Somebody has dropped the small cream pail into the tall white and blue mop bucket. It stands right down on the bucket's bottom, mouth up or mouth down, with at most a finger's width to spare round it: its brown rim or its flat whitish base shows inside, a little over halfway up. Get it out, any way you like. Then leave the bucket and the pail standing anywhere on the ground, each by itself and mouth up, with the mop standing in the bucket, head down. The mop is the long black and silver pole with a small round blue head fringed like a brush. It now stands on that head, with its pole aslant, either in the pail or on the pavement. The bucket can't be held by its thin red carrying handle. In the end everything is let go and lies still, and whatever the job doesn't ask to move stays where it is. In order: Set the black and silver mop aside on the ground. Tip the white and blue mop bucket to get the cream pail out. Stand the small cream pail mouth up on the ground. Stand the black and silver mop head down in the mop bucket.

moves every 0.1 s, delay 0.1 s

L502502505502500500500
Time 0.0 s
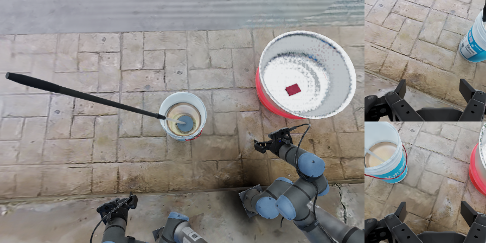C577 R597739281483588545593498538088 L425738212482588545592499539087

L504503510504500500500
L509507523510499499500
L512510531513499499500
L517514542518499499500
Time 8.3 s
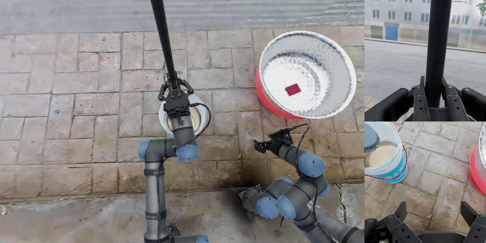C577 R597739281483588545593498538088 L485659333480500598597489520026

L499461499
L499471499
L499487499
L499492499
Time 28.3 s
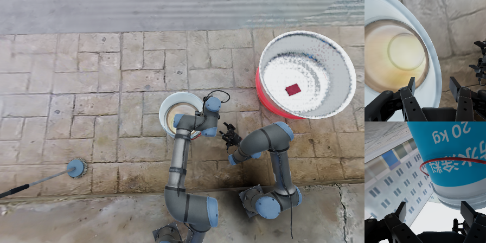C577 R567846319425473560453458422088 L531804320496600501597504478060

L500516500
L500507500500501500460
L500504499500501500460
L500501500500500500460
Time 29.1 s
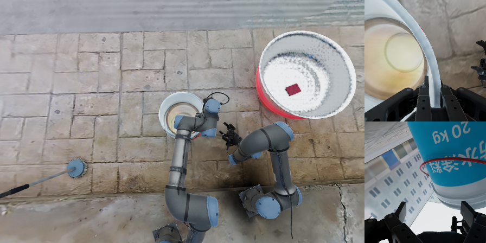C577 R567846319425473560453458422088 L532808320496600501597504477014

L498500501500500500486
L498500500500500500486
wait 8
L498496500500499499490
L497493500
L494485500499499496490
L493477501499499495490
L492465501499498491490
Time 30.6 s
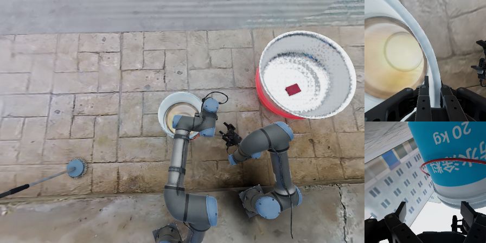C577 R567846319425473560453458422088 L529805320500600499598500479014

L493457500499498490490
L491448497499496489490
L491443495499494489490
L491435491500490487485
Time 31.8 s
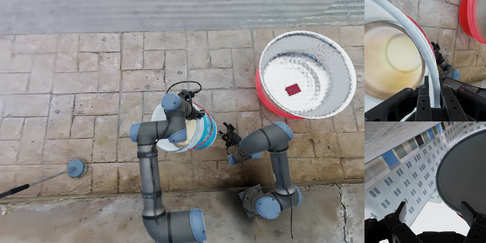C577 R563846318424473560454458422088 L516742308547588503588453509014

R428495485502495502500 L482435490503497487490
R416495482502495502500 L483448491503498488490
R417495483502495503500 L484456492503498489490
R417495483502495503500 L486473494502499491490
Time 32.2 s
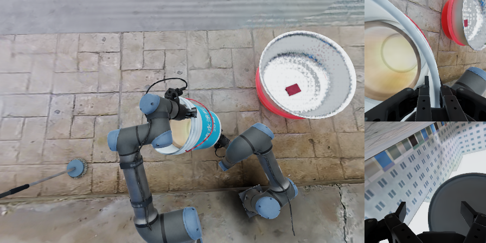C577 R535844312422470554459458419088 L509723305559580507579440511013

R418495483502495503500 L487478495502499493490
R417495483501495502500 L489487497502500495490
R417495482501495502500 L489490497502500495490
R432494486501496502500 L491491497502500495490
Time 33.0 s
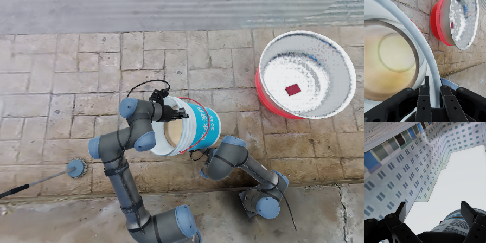C577 R492842303418465546469459414088 L501718303568573509572432511013

L502496500
L502497500
L502497500
L502497500
L502498500
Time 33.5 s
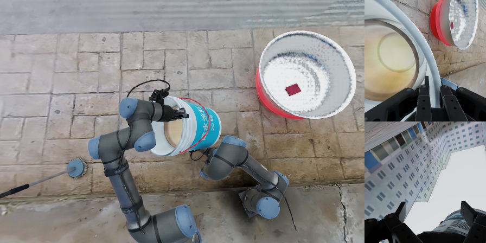C577 R492842303418465546469459414088 L501717303568573509572431511013

hold
hold
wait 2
R504489502503503506500 L496498499501500498490
R509478503506507512500 L493498499501500496490
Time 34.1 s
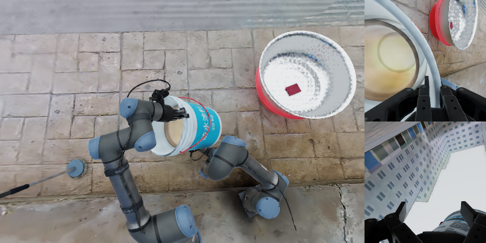C577 R492840303419463546469460414088 L502717303568572509572431510013

R514470503508510518500 L490498498501500495490
R515468503508511519500 L490499498500500496490
R515467503509511519500 L490499498500500496490
R514466503510511519500 L490499499500500496490
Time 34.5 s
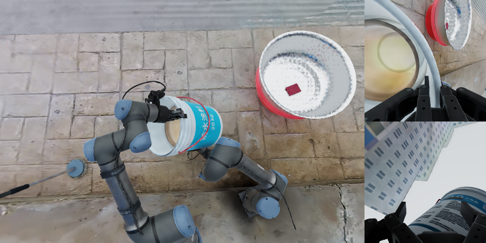C577 R497828304438440551467461414088 L498716302572568510568427509013

R513468503509509518500 L490500500501499495490
R512470503509508517500 L490501500500499496490
R511476503507507512500 L492502499500500496490
R510480502506506510500 L494500499
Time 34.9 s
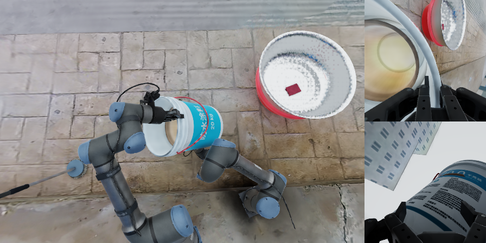C577 R502816305458423548465464413088 L495715302576564511564424509013

R508487501503503505500 L495503501500500498490
R506490501502502503500 L495503501
R506494501 L496503501500500498490
R506493501 L496502500
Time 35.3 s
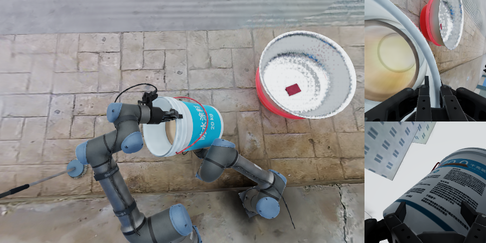C577 R504813305463420548464465414088 L494716302577563511562422508013

R506494501500500499500 L496503499500500498490
R506495501 L494505500
R507498501501499497500 L490509498499500496490
R508500500501500496500 L487511497500500495490
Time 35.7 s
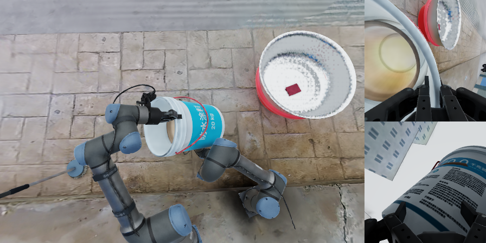C577 R506812306462421548463466413088 L493716301579561511560421508013

R509506499502500492500 L480518495500500491490
R510508498502500490500 L476522493501500490490
R512514496502500488500 L469530489501500488490
R513517494502500487500 L467535487501500487490
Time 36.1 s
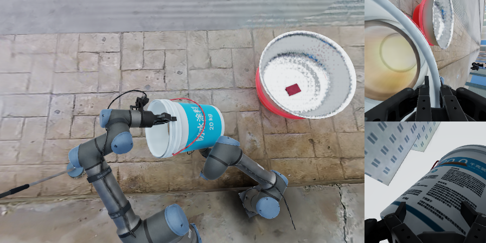C577 R511816304450426546459473413088 L483724298587548513548412506013

R514520493503500485500 L464542485501500485490
R514522494503500484500 L463546486501500484490
R514524493502500484500 L463552486501500483490
R513523493502500485500 L463553486501500484490
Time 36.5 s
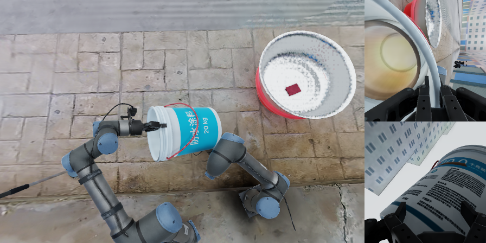C577 R515824302438435544455483412088 L472738294594532513532405504013

R511524493502500485500 L464557486502500484490
R509525493503500485500 L464560486502500484490
R505518492502500485500 L465554485501500485490
R502510491502500486500 L465546484500501487490
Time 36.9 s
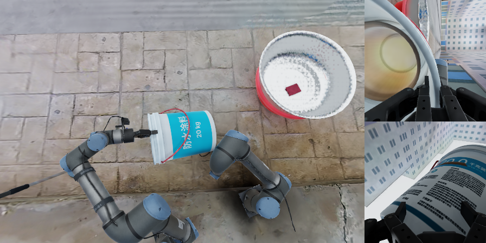C577 R518833299426447542453495412088 L459758289598513514513401501013

R495507490502500487500 L464540484500501489490
R492508490502500489500 L463541484501501490490
R487511489502500490500 L463543484501500492490
R486513488501500490500 L463545484500500492490
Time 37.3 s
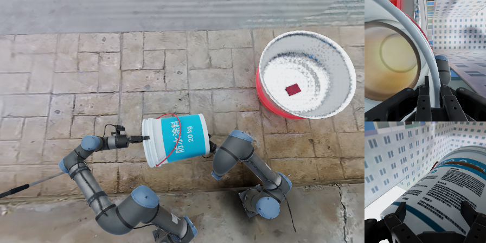C577 R516837295419459541453504412088 L446771284599500514501400499014

R484514488502500490500 L464545484500500493490
R484512488502500491500 L464544483500501493490
R482509487502500491500 L465541483500501493490
R482508487502500492500 L465541483500501493490
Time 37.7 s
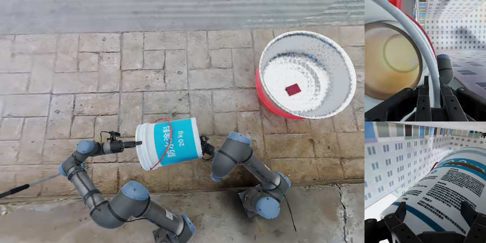C577 R510843291414469541454511412088 L433787278599493514493400498015

R482506486502500492500 L466538482500500493490
R481504486502500493500 L467537482500500494490
R481501487502500493500 L469533483500500494490
R482499489502500493500 L471531484500501494490
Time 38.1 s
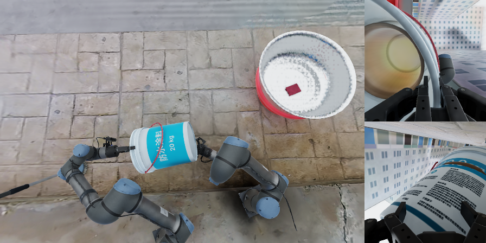C577 R503846285411479541456518412088 L419800272598484514485401497017

R484495491502500494500 L474525487501501494490
R485492492502500494500 L477522488500501495490
R487488495502500494500 L480516492500500495490
R488486497502499494500 L482513493500500495490
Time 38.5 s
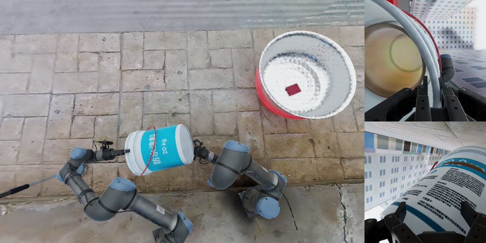C577 R499845282410486541457523413088 L412806268597480514480402497018

R489483499501499495500 L485510496501500494490
R490484498501499496500 L486510496500501494490
R491484499501500496500 L488508496500501495490
R492487499502500497500 L490507497500501496490
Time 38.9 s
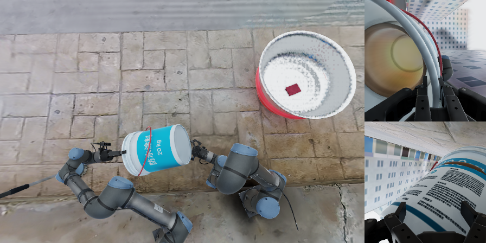C577 R496840282409492540459527413088 L406809268595474514474404496019

R494489500 L494506497
R495492500501500499500 L496506498
R496494500 L498504497
R496495500 L499503498
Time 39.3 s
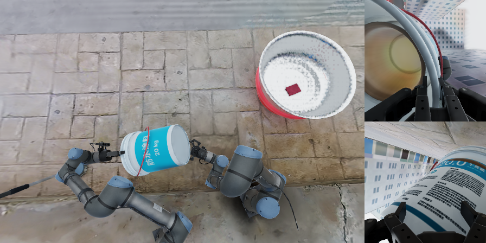C577 R495839282409495540460529413088 L404810267595472514473404495019

R497496500 L500503498
R497495500 L501503498
R497495500 L501503498
R497496500 L501503498
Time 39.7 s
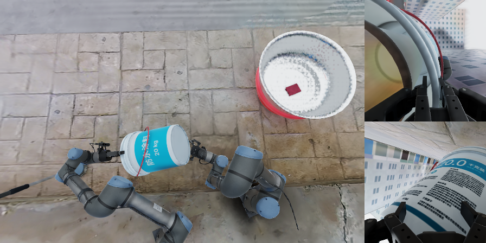C577 R495839282409495540460529413088 L404810267595472514473404495020

R497496500 L501502499
R500500500500500500500 L500500500500500500490
R500500500 L500500500
hold
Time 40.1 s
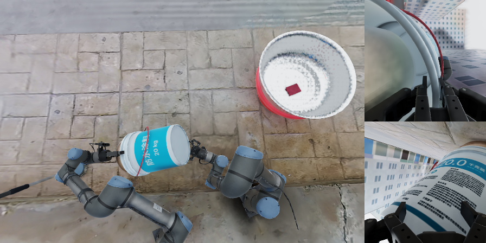C577 R495839282409495540460529413088 L404810268595473514473404495020

R499498500
R499498500
R499498500
R499498500
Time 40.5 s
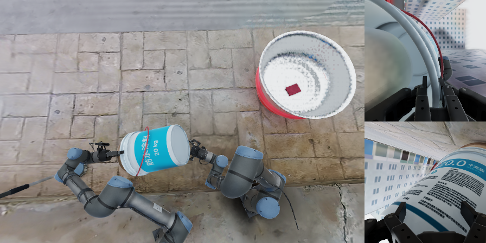C577 R495839282409495540460529413088 L404809268595473514473404495019

hold
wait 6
R500498500500500501500 L502501499
R502498499500500502500 L503500499500500501490
R504497499 L506498499499500502490
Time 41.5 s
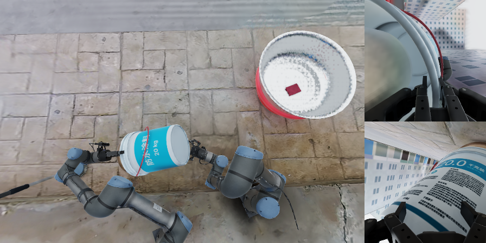C577 R495838282409495541460528413088 L404809268595473514473404495019

R504496500500499503500 L508495500499501504490
R506496501500499503500 L510492500499501504490
R506494501500499504500 L511491500500501504490
R509494500500500503500 L514490500499501504490
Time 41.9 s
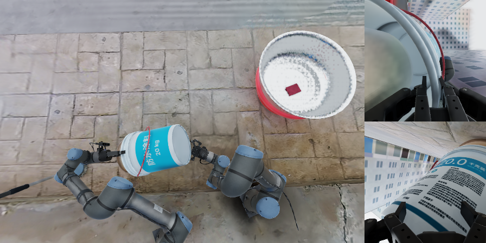C577 R497837282409492540460527413088 L407807268596477514478403496021

R510494501500500503500 L515491501499501505490
R513494501500500503500 L519490501499501505490
R515492502500500504500 L520489501500500504490
R518492502500500504500 L524489502499501504490
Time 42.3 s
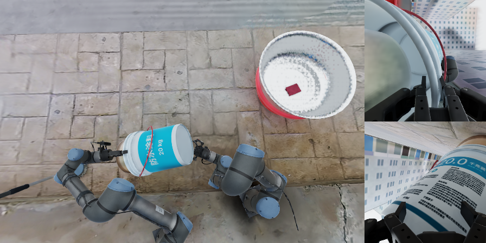C577 R502835282409489540459526413088 L413803268598483514483401497022

R519492502500499504500 L525489502499501504490
R520494503500499503500 L526491503499501504490
R520495503 L526492502
R521497504500500502500 L526496503500501502490
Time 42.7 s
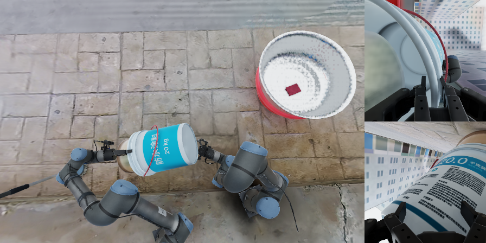C577 R511834283409486540458524412088 L422799269598488514488401499023

R522499503 L527498503500501502490
R523500504 L528500503
R523501504500500502500 L528500503500500502490
R522502504 L527502503
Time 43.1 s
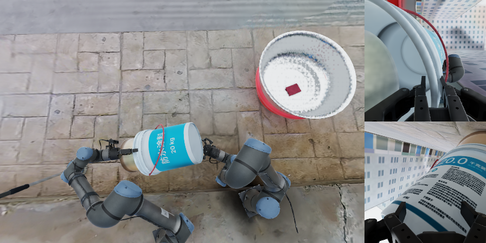C577 R519834284409485540458523412088 L431799270598490514490400499024

R521503503 L526503503500501502490
R520505503 L525506503
R520505503 L524507503
R521506503 L525508502
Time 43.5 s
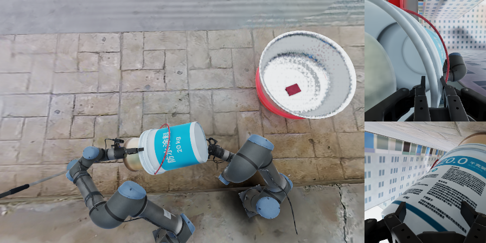C577 R526836285410485540458523412088 L438800271599492514492400499024

R521505503 L525508502
R523503504 L527505502
R525501504 L529503503
R529497504 L533499504
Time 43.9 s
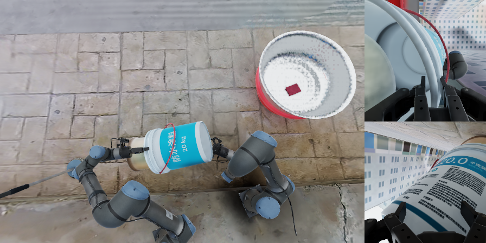C577 R535838286410485540457523412088 L447802273599492514492400499024

R530496504 L535497504
R528494504 L532496503
R525494504 L529497502
R518495503 L520498501
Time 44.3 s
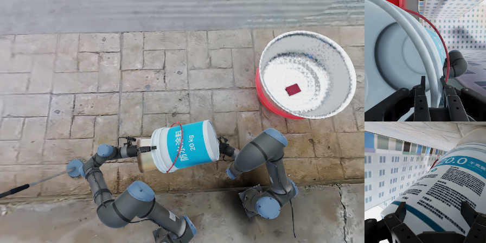C577 R546837288410485540458523412088 L458801274599491514492400499024

R513497502 L515499501
R505498501 L508499500
R502498501 L505500499
L502500499
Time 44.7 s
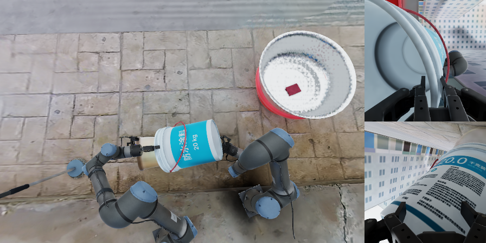C577 R549836288410485540458523412088 L461800275599492514492400499024

L502501499
L502501499
L502501499
L502501499
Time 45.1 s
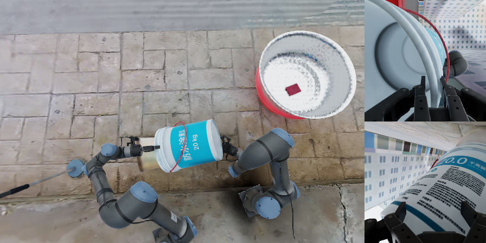C577 R549836288410485540457523412088 L461800275599492514492400499024

L502501499
L502501499
L502501499
L502501499
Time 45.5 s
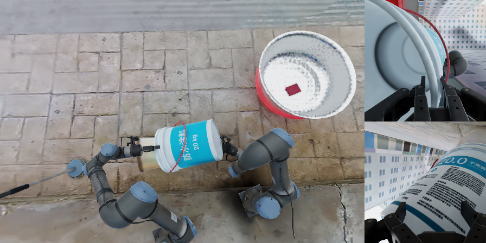C577 R549836288410485540457523412088 L461800275599492514492400499024

L502501499
L502501499
L502501499
L502501499
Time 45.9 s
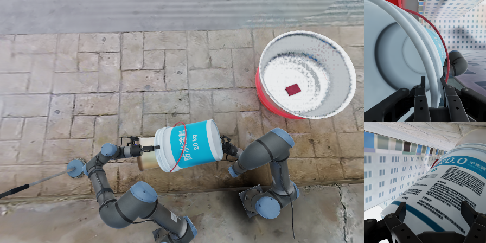C577 R549836288410485540457523412088 L461800275599492514492400499024

L502501499
L502501499
L502501499
L502501499
L502501499
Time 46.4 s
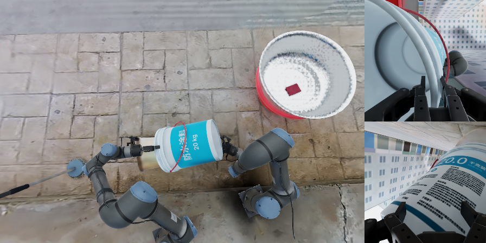C577 R549836288410485540458523412088 L461800275599492514492400499024

L502501499
L502501499
L502501499
L502501499
L502501499
L502501499
L502501499
R501495501 L504496499
R503491501 L506492499
R507482501 L510482500
R509477501500500501500 L512476500
R513468502500500502500 L517465501
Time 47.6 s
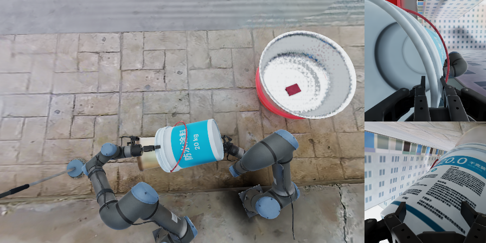C577 R551831289410484540457523412088 L464795275599492514492400499024

R515463502 L519460501500500499490
R517459503500500502500 L521454502
R516458503500500503500 L520453503
R510466506500500505500 L517453506500501501490
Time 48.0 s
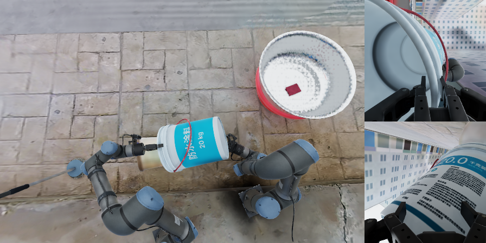C577 R557817290410482540457521412088 L470779276599491514491400499023

R503473508499499506500 L513455508499501503490
R492488511499499509500 L508460512499501505490
R486496514499500511500 L505463514499500507490
R476513515498500515500 L503470517499500510490
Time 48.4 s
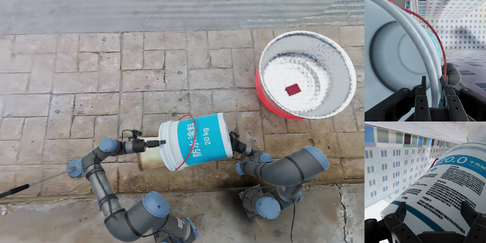C577 R556811293412473540455516412088 L473764280599496514496400500021

R472521516497500516500 L503475518498500511490
R468530514497500518500 L505482519498501512490
R468532514497500517500 L507486518498501512490
R467529513497500518500 L510484517498501513490
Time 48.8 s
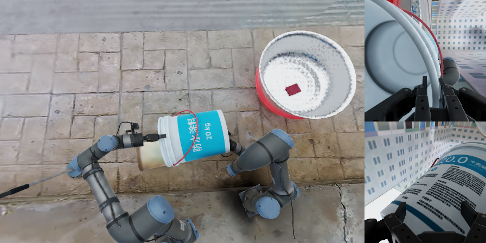C577 R543821299421454541453501412088 L475756288598513514513401502018

R467523512498499518500 L512480516498500513490
R467505510498500518500 L514465515498500513490
R466490508498500518500 L515453514498501514490
R465480506497500518500 L517447513498501515490
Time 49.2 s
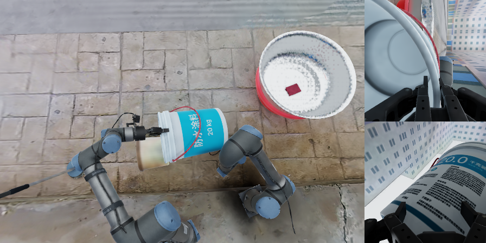C577 R533823303432441543454490412088 L479745293595528513528404504016

R465482504497499518500 L518451511498501516490
R465484503497499518500 L519457510498500516490
R465483503498500518500 L519460510497500517490
R466489503497500515500 L520467509497500516490
